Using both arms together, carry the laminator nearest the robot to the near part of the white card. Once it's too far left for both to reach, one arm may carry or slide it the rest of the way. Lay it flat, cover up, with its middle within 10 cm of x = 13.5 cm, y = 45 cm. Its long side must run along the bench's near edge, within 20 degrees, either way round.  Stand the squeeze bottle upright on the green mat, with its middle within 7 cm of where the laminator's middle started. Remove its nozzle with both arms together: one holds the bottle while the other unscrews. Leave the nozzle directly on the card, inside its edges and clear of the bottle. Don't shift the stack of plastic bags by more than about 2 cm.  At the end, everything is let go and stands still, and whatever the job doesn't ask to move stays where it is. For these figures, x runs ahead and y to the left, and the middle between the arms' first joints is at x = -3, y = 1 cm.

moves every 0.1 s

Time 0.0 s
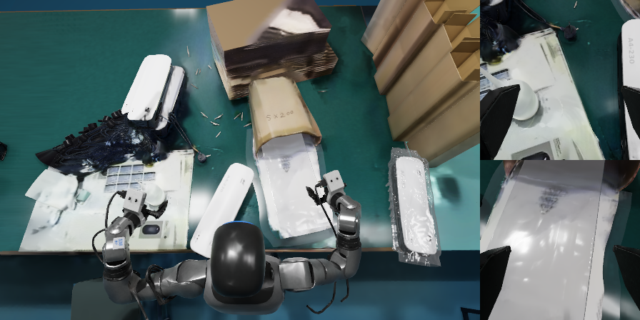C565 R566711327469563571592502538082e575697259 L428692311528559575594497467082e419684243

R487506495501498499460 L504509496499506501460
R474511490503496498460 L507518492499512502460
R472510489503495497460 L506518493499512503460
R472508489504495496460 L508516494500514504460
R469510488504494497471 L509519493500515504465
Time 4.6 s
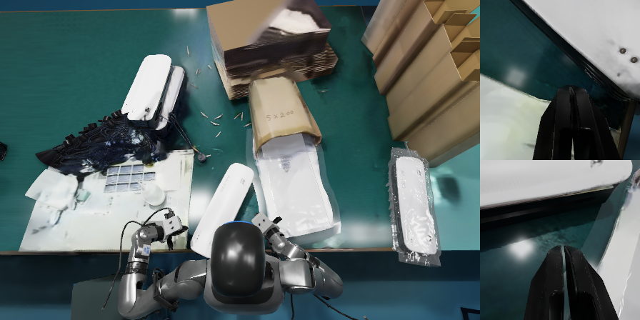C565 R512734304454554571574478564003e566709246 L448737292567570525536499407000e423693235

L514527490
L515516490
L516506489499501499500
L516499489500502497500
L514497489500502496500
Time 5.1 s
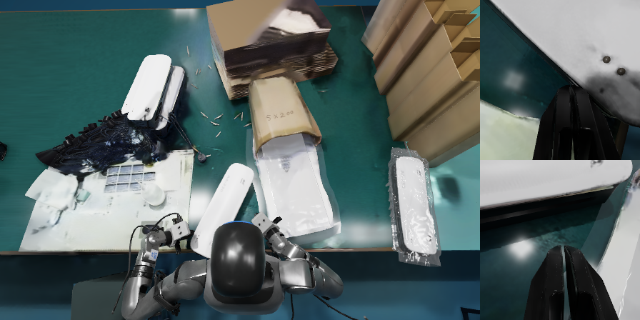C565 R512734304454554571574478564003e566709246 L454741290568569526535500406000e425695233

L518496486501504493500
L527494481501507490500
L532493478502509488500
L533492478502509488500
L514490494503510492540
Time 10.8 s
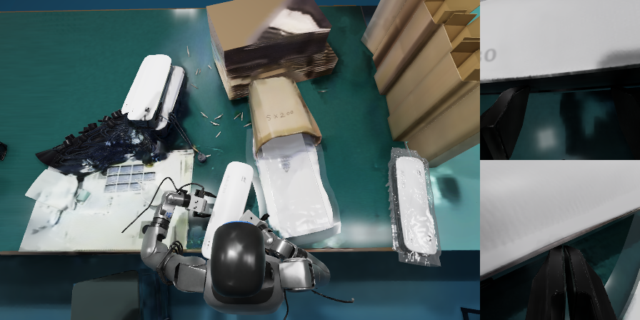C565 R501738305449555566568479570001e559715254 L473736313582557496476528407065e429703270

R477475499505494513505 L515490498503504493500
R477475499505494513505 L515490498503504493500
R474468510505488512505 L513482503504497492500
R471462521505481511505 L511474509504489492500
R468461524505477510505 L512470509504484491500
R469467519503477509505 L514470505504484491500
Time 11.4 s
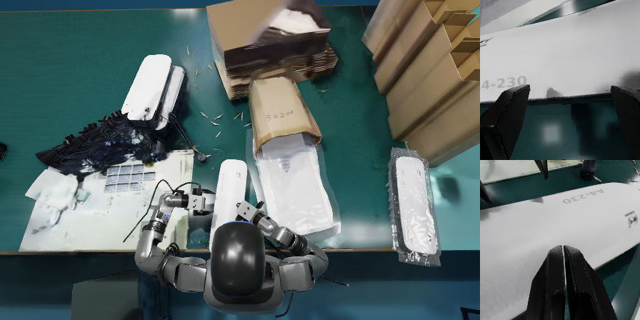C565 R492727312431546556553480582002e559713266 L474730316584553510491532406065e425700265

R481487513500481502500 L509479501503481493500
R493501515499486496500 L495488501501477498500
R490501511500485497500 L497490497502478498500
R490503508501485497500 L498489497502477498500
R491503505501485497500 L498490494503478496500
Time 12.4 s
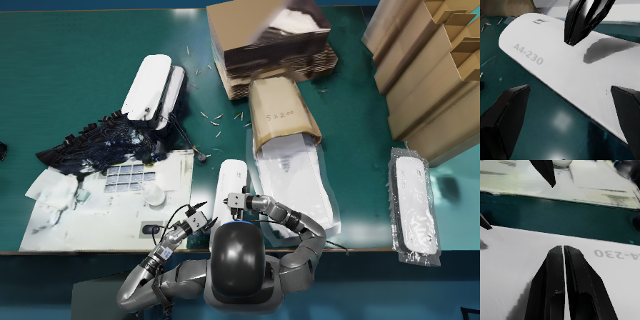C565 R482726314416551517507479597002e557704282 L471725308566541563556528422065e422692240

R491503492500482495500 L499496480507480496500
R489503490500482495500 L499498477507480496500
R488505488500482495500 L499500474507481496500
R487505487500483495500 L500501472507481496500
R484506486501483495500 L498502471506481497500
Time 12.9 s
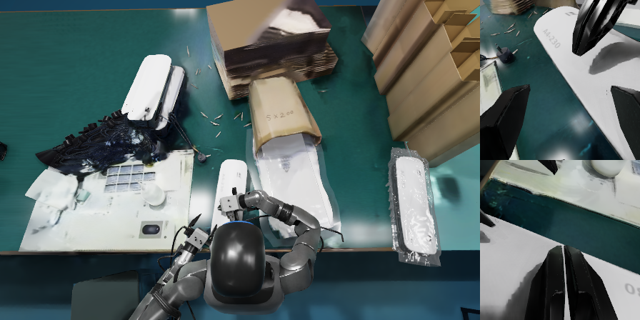C565 R477729308418557492477481595002e552701288 L468725299542530586581530450065e430693222

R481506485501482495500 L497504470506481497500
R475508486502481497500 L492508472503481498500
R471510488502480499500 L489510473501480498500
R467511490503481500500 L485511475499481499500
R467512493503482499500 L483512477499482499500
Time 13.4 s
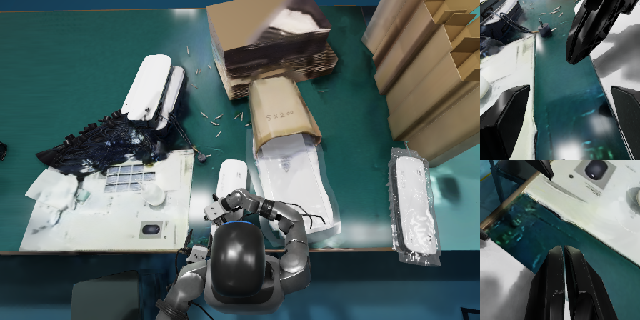C565 R462732298427559466446481582002e537701292 L460729288508523597594529485065e443692211

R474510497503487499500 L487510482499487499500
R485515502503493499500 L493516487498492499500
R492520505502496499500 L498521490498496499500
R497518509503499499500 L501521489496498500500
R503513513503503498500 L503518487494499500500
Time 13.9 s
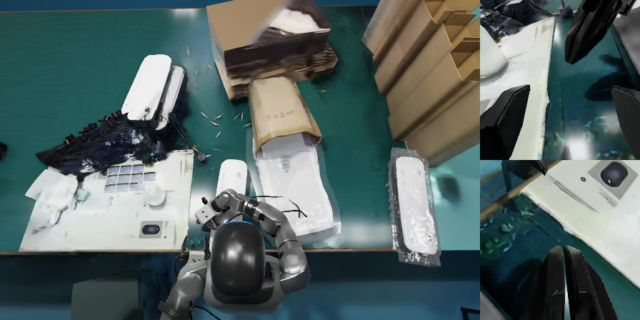C565 R456740298431561460438480576002e525701292 L455736285496523597595530497065e446695210

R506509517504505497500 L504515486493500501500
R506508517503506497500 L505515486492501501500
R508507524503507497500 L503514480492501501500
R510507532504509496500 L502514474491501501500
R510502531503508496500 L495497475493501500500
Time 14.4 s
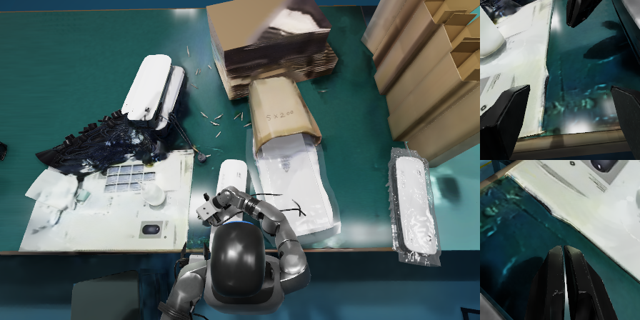C565 R456741302430562464441477577002e525700292 L453741279494532595595531495065e446693209

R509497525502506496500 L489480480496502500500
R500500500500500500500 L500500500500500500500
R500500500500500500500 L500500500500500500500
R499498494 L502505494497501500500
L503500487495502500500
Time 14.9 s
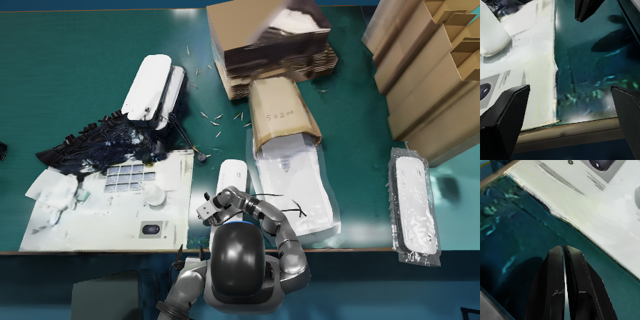C565 R457741302430562465441477577002e525700292 L450739277495533594594533494065e444689209

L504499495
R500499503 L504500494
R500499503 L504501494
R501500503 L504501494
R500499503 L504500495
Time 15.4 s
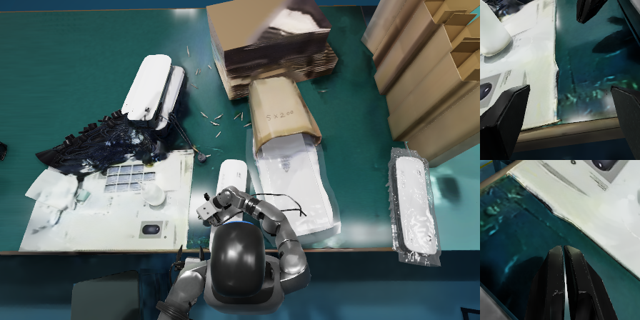C565 R457741302431562464440478577002e525700292 L450739277494533594594533494065e445689209

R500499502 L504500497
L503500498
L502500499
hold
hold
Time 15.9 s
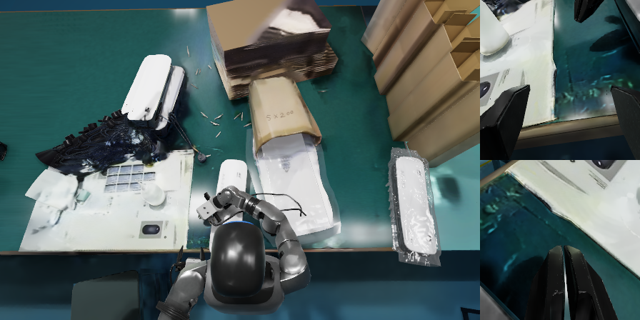C565 R457741302431563465440478577002e525700292 L451739276495534594594532494065e444688209

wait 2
R500485500500504501500 L500500510498506500500
R499470501501508501500 L501500521497513501500
R498468499500508501500 L499500523497511500500
R503471497499511502500 L497499526497512500500
R510473501499516503500 L498499531497515500500
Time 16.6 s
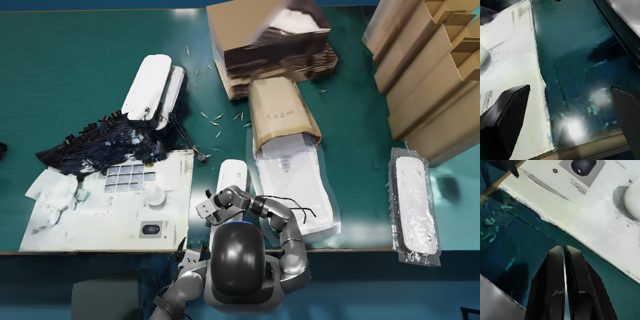C565 R459731304427564476451475584002e533699294 L453739284513538591591532473065e437688214

R519480504499519503500 L498498536497517501500
R521488503499520503500 L498498536496517501500
R524493506500521503500 L498498533496517500500
R525493506500520503500 L499497531497517500500
R526493507501520503500 L498497528497517500500
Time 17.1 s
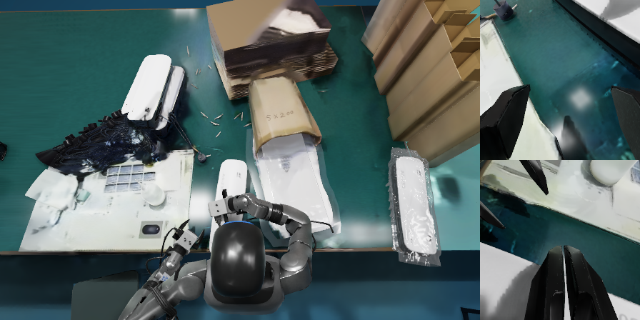C565 R470727307421562500480474594002e545702290 L455739298540544580578530445065e426690228

R526493507501521503500 L499496526497518501500
R526494507501521503500 L499494525498518501500
R527495507501521502500 L501493523498518500500
R528496507501521502500 L502492521499518500500
R528497506501521502500 L503493518498518500500
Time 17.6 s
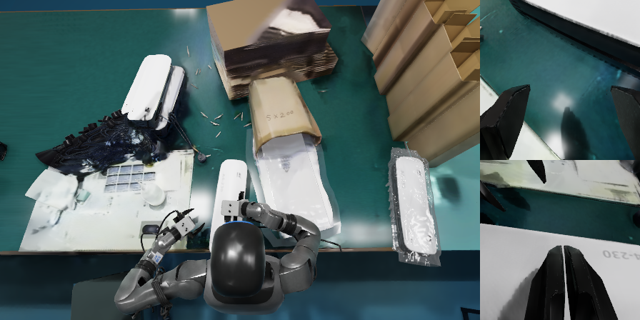C565 R482725310424559526511472595002e553706282 L457738306562549561557526422065e421690240

R529498505501521502500 L503492516498518500500
R529499505501521502500 L504491515498518500500
R530500504501521502500 L504491513498518500500
R529501503501521502500 L504491513498518500500
R529501501501521502500 L504491513499518500500
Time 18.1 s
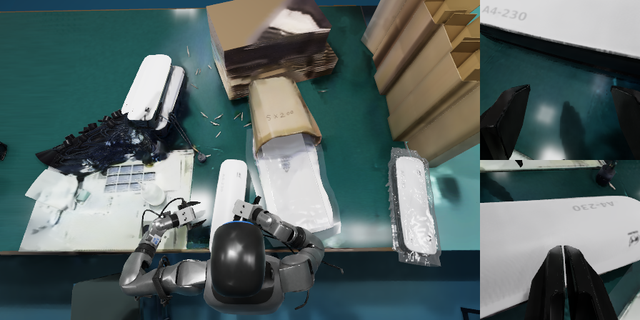C565 R493725312433557548539471588002e556711273 L461737309576551539532522408065e421694250

R529502500501521501500 L504490513499518499500
R530502501501521501500 L504490513499519500500
R528502501501520501500 L503491512499517500500
R519502500501514501500 L500493510500511501500
R509508495499506502500 L498493508500507501500
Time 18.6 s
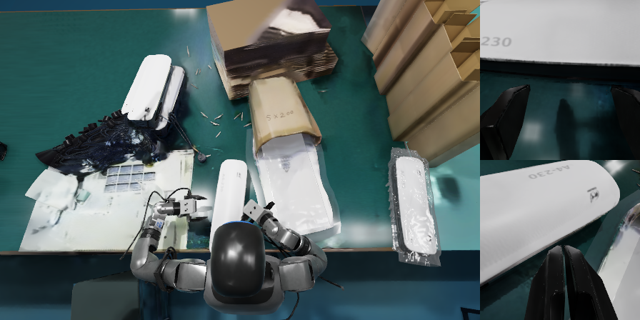C565 R505726313451554568564470571002e559713264 L465736312585551512504517401065e424700261

R505511495499504502500 L498490510502506501500
R506514496499504501500 L499489512503505500500
R505512497499503501500 L498490511503504500500
R505511498499503500500 L498490511503503499500
R504510497 L499488511504503499500
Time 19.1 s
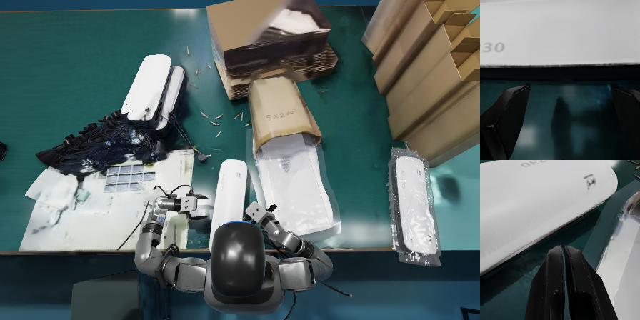C565 R508729313453553570568471567002e562712260 L466736312586552503495514401065e426701265

R504511497499503500500e507496494 L499488512504502499500
R505512496499503500500 L499488512504502500500
R502511495 L498489511504501499500
R499508494497500501500 L498489510505500499500
R499505495 L498489511505499499500
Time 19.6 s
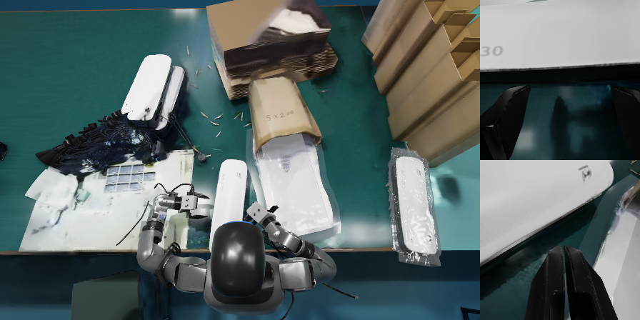C565 R509731313456553573570470565002e564711259 L466735313586552499491514401065e427702267

R500505494 L498488511505499499500
R500505495 L498490509504499499500
R499504495 L499493505
R499503496 L499495504
R499503497 L500497502
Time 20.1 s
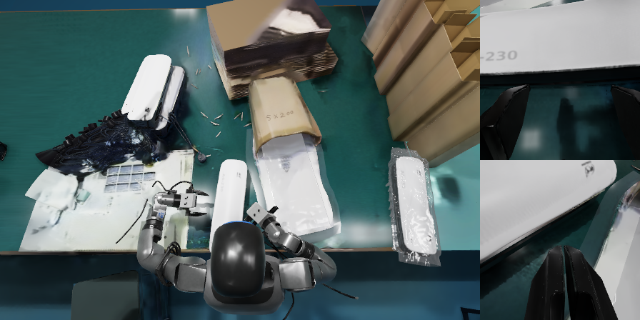C565 R509732313456554572570471565002e564711258 L466733315586551502491518402065e427701268

R499502498 L500498501
hold
hold
hold
R493513500 L505510502
R485526501500501501500 L511521503501500501500
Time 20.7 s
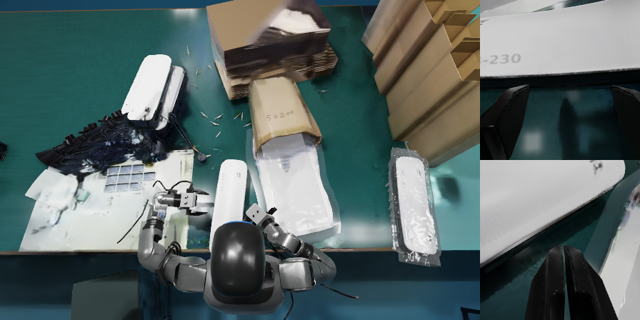C565 R507735312455555571570473566002e563712258 L467734316587549503492519402065e427702268

R485527502 L510525503
R487522502 L508522499500500504500
R488516502 L508517499
R487509502501499501500 L510514497500501502500
R485503502502498502500 L512512495499502500500
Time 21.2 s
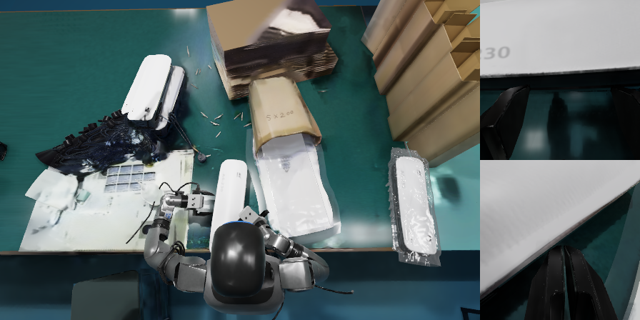C565 R501743312455555571571474566002e558715258 L471740317586551504493520402065e430706270

R484497501502497504500 L512507495500503499500
R482493499502496506500 L514502495501504498500
R477488498501494508500 L516500494501505497500
R472485497501493510500 L520497494501505496500
R471478497502493511500 L520490494501505495500
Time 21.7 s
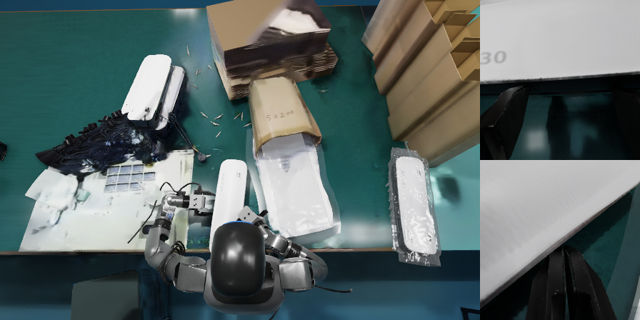C565 R501744312456554571571473565001e557716258 L472741317585552504492521403065e430706270

R469470498503492512505 L520482495502505494500
R469460498503492513505 L520475495503506493500
R470452498504492515505 L521468496504506491500
R471456498505492515505 L522473497505506490500
R471465498505492515505 L522481497504506490500
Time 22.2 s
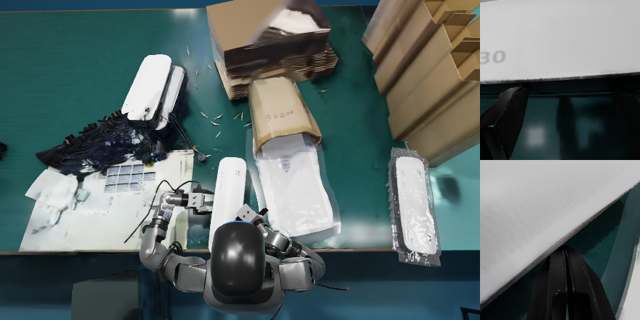C565 R501739312456555571571472565000e556716260 L472735317584553504492520402065e428703269

R471471497504492514506 L521488495503506491500
R471472497504492514506 L521488495503506491500
R470473498504492514506 L521488496503506491500
R470473498504493514506 L521488496503506492500
R470473498504493514506 L521489496503506492500
